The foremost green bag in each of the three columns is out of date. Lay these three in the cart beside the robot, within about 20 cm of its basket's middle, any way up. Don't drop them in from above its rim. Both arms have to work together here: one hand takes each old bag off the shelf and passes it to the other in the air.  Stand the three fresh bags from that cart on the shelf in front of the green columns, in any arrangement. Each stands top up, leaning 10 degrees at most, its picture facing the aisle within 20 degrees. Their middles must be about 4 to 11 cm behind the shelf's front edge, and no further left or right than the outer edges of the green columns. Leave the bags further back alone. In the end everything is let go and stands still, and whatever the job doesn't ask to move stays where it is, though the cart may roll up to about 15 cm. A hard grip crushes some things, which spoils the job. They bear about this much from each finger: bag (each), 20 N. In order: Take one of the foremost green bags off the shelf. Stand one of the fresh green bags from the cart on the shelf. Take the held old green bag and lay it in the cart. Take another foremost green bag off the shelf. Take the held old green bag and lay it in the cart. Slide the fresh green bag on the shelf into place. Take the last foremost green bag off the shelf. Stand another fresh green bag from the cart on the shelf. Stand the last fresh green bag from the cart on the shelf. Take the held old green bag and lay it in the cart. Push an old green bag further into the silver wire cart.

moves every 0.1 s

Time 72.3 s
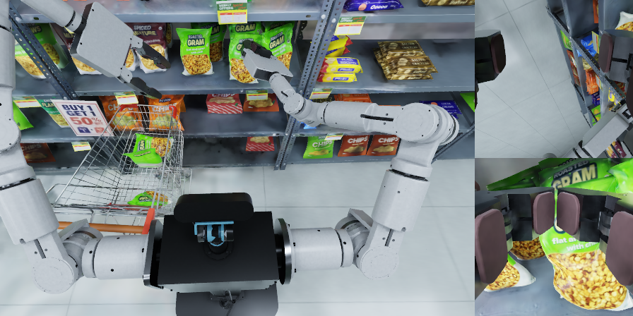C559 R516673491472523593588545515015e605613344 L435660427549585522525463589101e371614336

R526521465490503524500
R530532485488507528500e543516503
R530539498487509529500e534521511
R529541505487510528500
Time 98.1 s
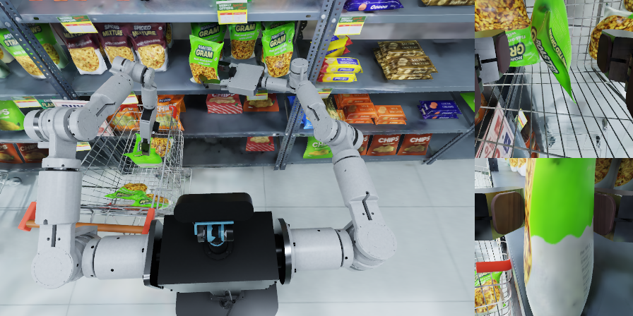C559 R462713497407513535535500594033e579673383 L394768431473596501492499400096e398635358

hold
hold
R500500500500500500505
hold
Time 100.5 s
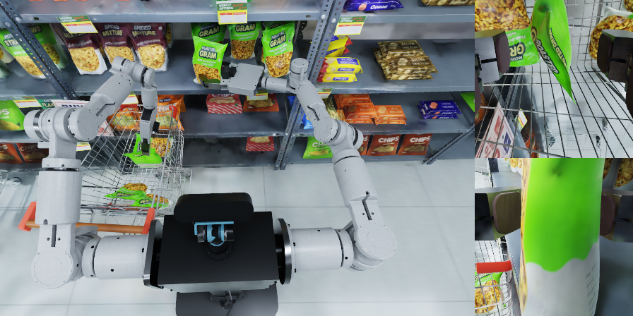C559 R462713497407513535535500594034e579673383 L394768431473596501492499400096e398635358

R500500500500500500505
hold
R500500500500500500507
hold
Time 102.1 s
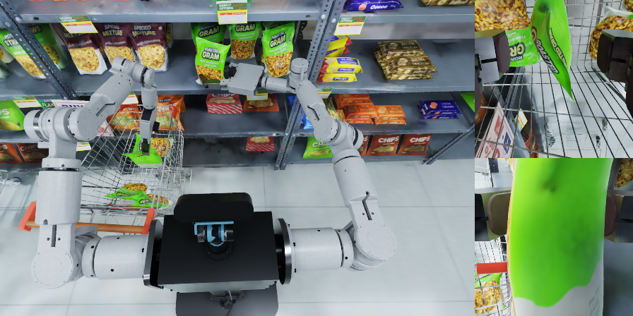C559 R462713497407513535535500594032e579673383 L394768431473596501492499400096e398635358

R500500500500500500506
hold
hold
R500500500500500500507
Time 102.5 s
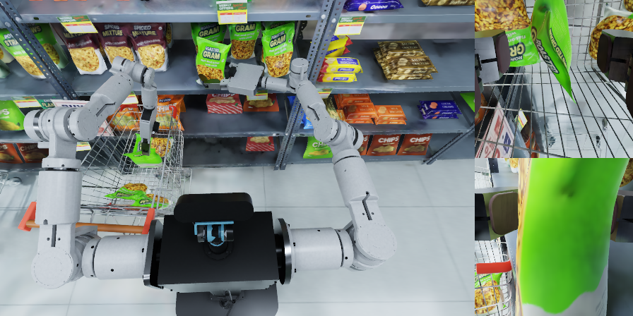C559 R462713497407513535535500594032e579673383 L394768431473596501492499400096e398635358

hold
R500500500500500500506
hold
hold
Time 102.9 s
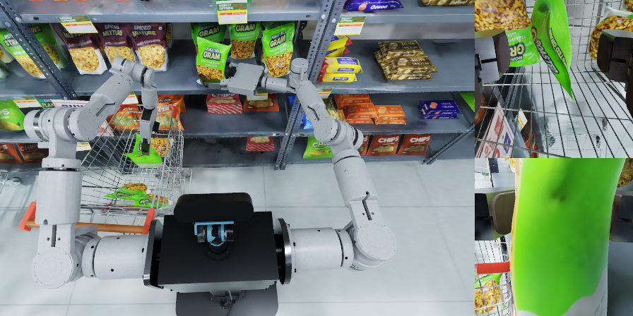C559 R462713497407513535535500594034e579673383 L394768431473596501492499400096e398635358

R500500500500500500506
hold
R500500500500500500508
hold
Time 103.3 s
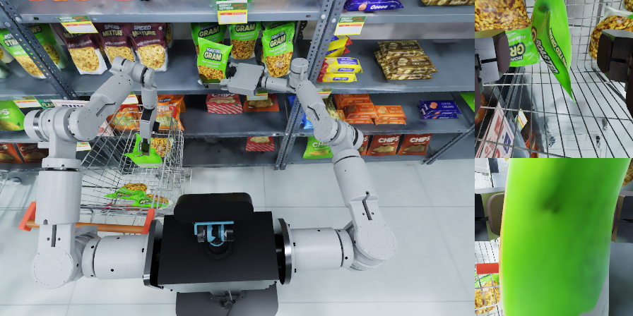C559 R462712497407513535535500594032e579673383 L394768431473596501492499400096e398635358

hold
hold
hold
R500500500500500500507
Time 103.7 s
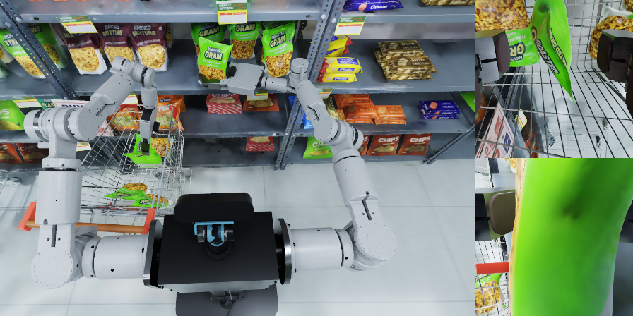C559 R462712497407513535535500594032e579673383 L394768431473596501492499400096e398635358

hold
R500500500500500500507
hold
hold
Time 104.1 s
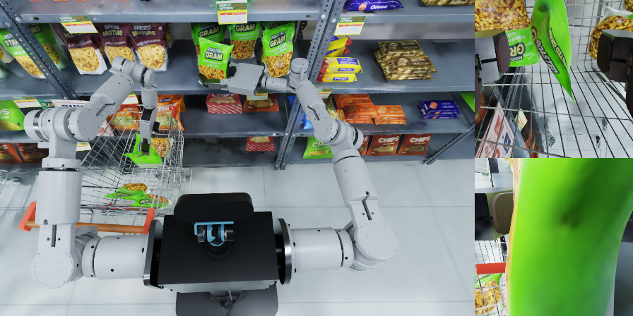C559 R462712497407513535535500594034e579673383 L394768431473596501492499400096e398635358

R500500500500500500505
hold
R500500500500500500507
hold
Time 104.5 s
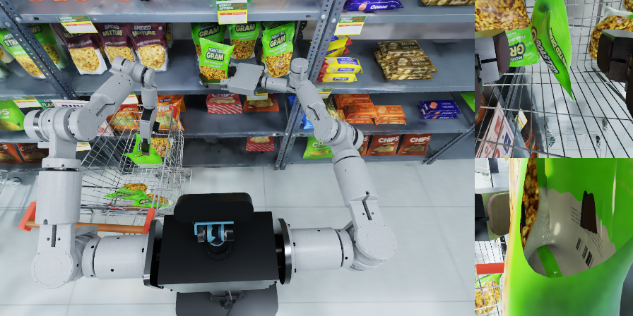C559 R462712497407513535535500594032e579673383 L394768431473596501492499400096e398635358

R500500500500500500506
hold
hold
R500500500500500500507
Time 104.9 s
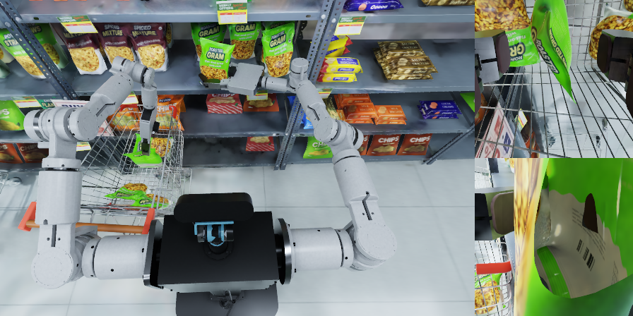C559 R462712497407513535535500594032e579673383 L394768431473596501492499400096e398635358

hold
hold
R500499500500500500505
hold
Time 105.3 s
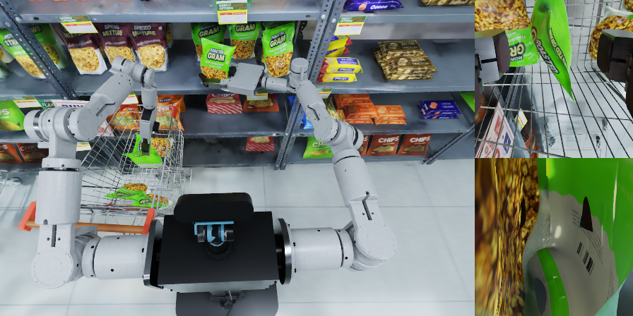C559 R462712497407513535535500594033e579673383 L394768431473596501492499400096e398635358

R500500500500500500507
hold
hold
R500500500500500500507
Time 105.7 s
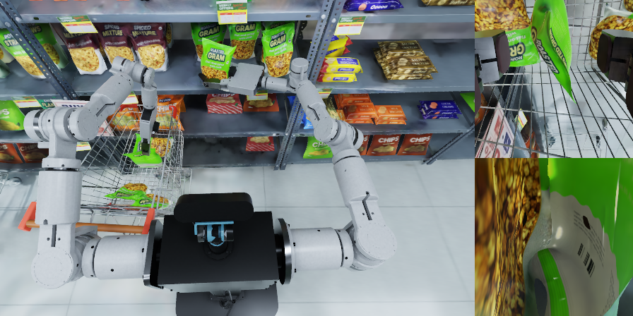C559 R462712497407513535535500594033e579673383 L394768431473596501492499400096e398635358

hold
hold
R500500500500500500507
hold
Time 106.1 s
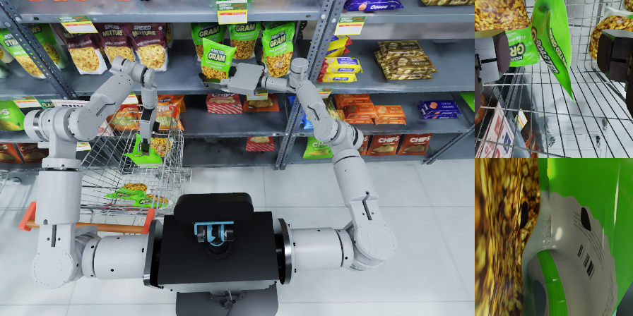C559 R462712497407513535535500594031e579673383 L394768431473596501492499400096e398635358

hold
R500500500500500500507
hold
hold
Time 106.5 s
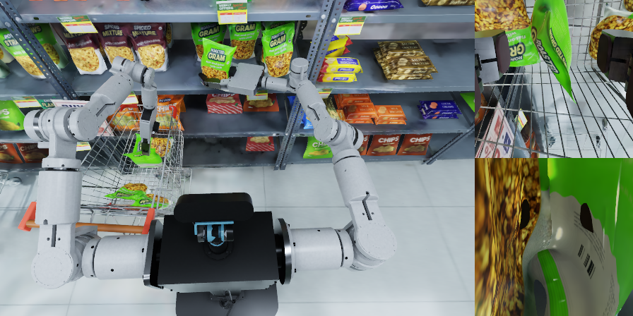C559 R462712497407513535535500594034e579673383 L394768431473596501492499400096e398635358

R500500500500500500506
hold
hold
R500500500500500500505
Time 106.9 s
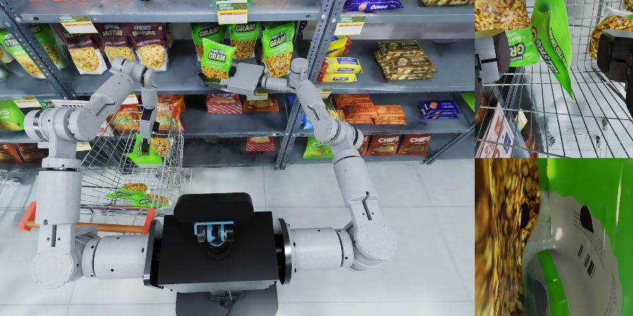C559 R462712497407513535535500594032e579673383 L394768431473596501492499400096e398635358

R493500503500501500500
R487500506500503500505
R484500505
R485500505500502500500
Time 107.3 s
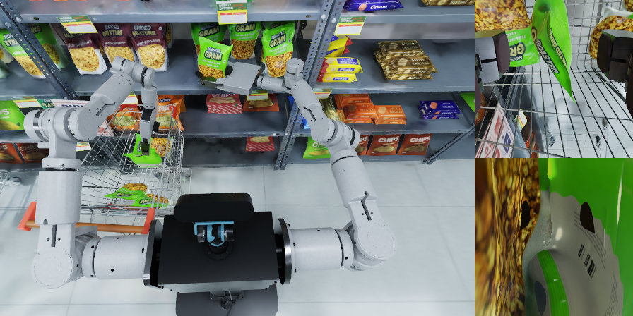C559 R458712500408513538538500592033e576673383 L394768431473596501492499400096e398635358

R484502507500503500500e491498498
R484501506500503500500
R492499501500502500521
R500500498500500500521
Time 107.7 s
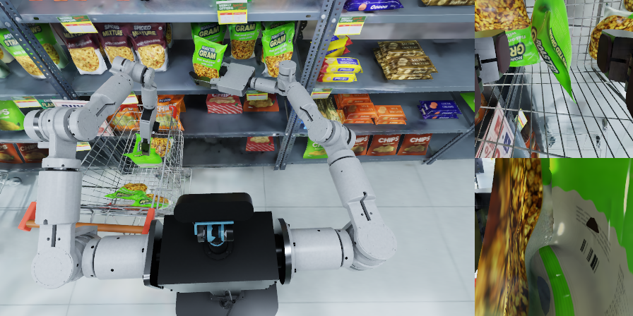C559 R453714501410514541541500591050e574672382 L394768431473596501492499400096e398635358

R503500498500500500524e501498500
R503500499500500500521
R504502499500500499524
R502501499500500500518
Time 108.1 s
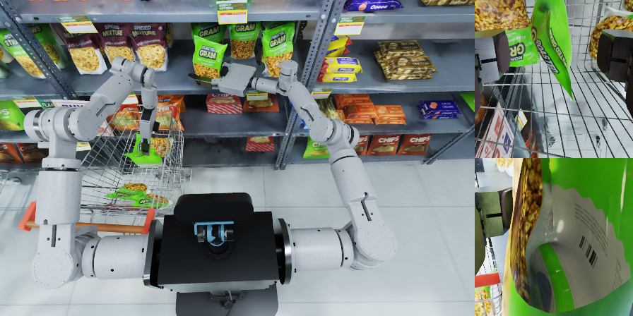C559 R454714501410514541541500591089e575670382 L394768431473596501492499400096e398635358

R512500495500500500505
R522500492
R526499491
R526499492
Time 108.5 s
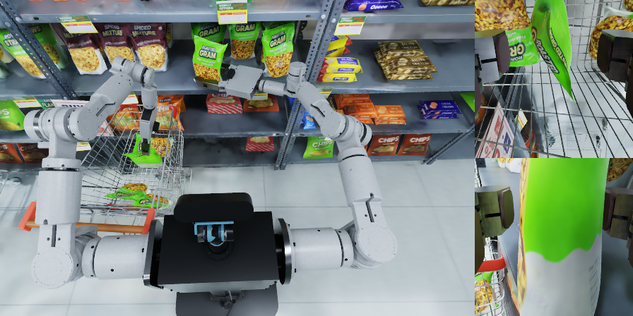C559 R463715498410515541541499591091e583665382 L394768431473596501492499400096e398635358

R526499492
R526499492
R518499502
R511499512
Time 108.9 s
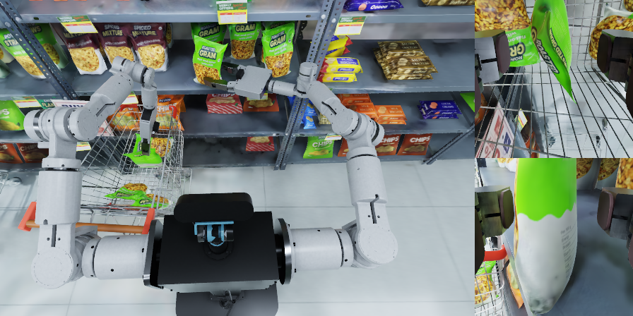C559 R472713497410514541542499591091e590662382 L394768431473596501492499400096e398635358

R508500514
R507501513
R507501512
R508501512
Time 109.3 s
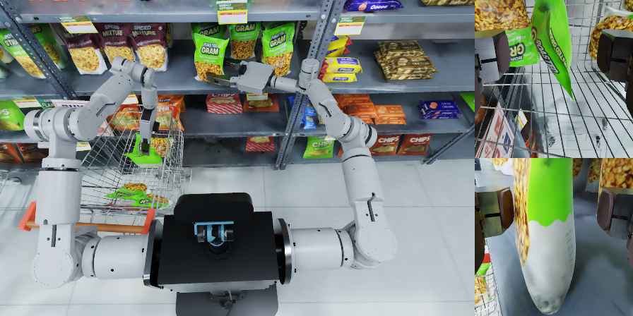C559 R475712503410513541542499591091e587668383 L394768431473596501492499400096e398635358

R507502512
R506502511
R505501510
R504501511
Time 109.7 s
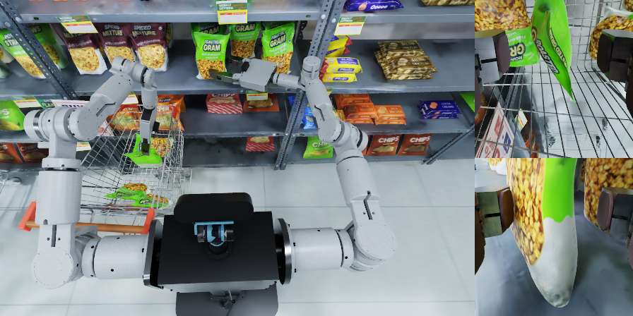C559 R478712508410513542542499591091e583678384 L394768431473596501492499400096e398635358

R503502511
R503503510
R503503498
R506503490
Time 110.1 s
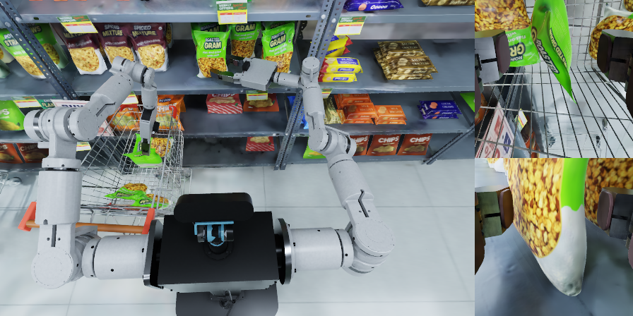C559 R479714509410514541541499591091e580686384 L394768431473596501492499400096e398635358

R504500492
R518494485499504500500e546427491
R534493477498506499500
R542489476498507499500
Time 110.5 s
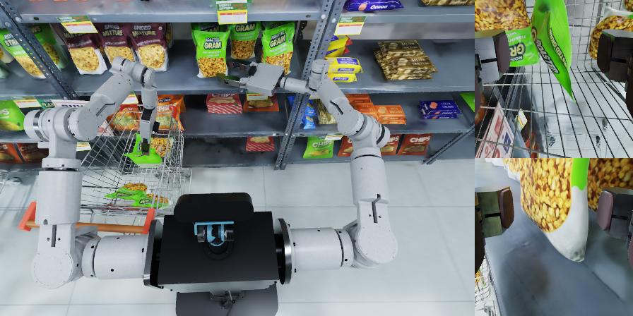C559 R489714503413516546546499589091e597661381 L394768431473596501492499400096e398635358

R541492476499507499500
R524495486499504499500
R507498496
hold
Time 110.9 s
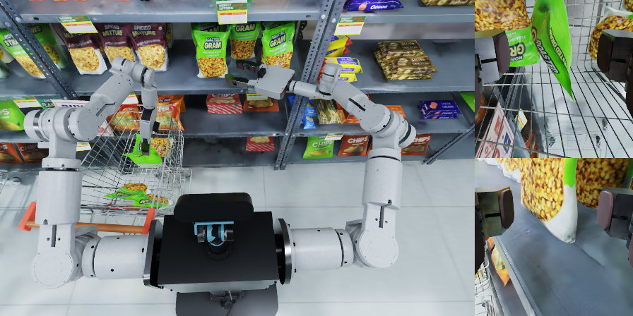C559 R498712498415518550551499586091e607651376 L394768431473596501492499400096e398635358

hold
hold
R503503511501500502493
R506505522502500503493
R501508521501500502487
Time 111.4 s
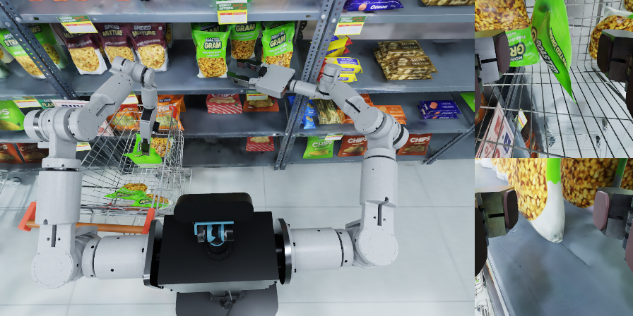C559 R499713504415515550551499586077e605657379 L394768431473596501492499400096e398635358

R494506517501500501493
R488504511500500500487
R485503507500500500487
R484501503500499500487
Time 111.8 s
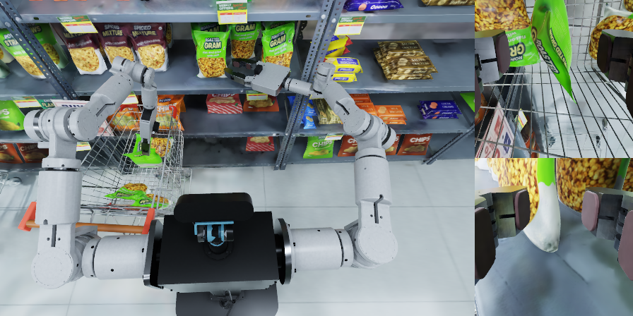C559 R493714508415514550551500586053e599662382 L394768431473596501492499400096e398635358

R484501500500499500487
R484500498500498500496
R484500497
R484500497501498500500
